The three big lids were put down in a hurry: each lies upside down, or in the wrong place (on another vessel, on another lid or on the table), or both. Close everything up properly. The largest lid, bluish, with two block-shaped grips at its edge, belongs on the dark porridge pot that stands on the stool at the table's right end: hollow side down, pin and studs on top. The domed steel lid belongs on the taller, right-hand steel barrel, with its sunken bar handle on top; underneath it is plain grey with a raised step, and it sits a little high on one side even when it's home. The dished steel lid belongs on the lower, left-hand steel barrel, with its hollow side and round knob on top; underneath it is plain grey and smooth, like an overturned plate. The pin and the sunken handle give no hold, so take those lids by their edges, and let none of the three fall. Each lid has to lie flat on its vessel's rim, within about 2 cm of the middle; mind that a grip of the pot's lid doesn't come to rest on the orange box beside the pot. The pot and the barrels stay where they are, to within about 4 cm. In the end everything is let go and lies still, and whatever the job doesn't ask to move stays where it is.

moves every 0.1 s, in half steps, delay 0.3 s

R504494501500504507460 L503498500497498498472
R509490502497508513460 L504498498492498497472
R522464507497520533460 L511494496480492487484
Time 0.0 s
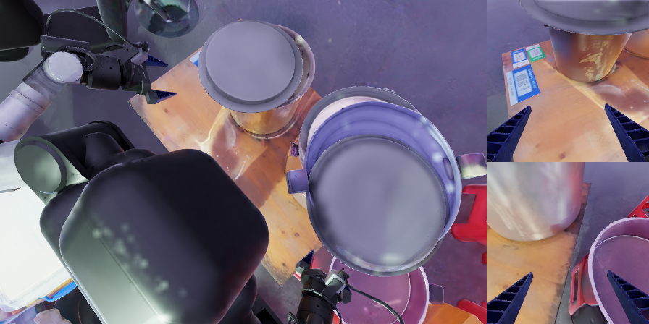C577 R568713220545560566583499445104e509626131 L445683359577558527533501406103e364631282

R533444510500534553472 L515490494469488481500e510530507
R530416513508536559485 L518490493461486478500e511532511
R519402505513538565495 L520484497460484474500
R501390488530534563500e493408502 L518488493458484473500
R490372480549538568500e411498475 L518488493458486473500
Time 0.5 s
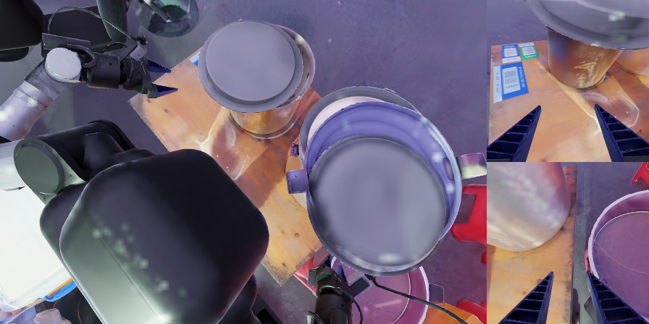C577 R573703220533575558562529427044e519616131 L448680358582553522539476411076e365634283

R480336474576536571500e357572463 L518488496457486474500
R472296474603532569500e340610472 L518488496457486474500
R477262490628522560500e357632489 L518486493458486473500
R486242499640516545500e391638507 L516486495458486473500
R504258505629512529500e437624517 L518488496458488473500
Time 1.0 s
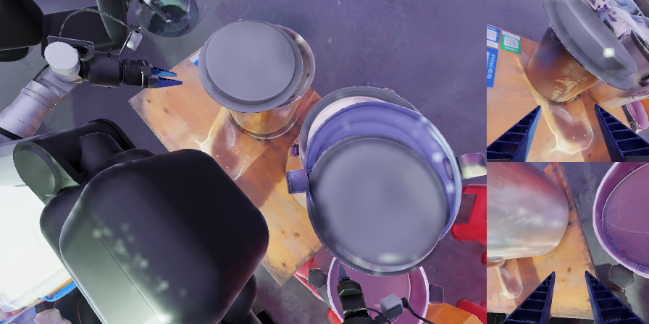C577 R570689213516573566526562426043e517610131 L454676356591538516539434436076e367638286

R516308505602508515500e479602524 L518490496456488471500
R516414505546502505500 L518492499455490473500
R505466509519498505500 L520492500455490473500
R502486504508500503500 L520492500461490475500
L517494501464492478500
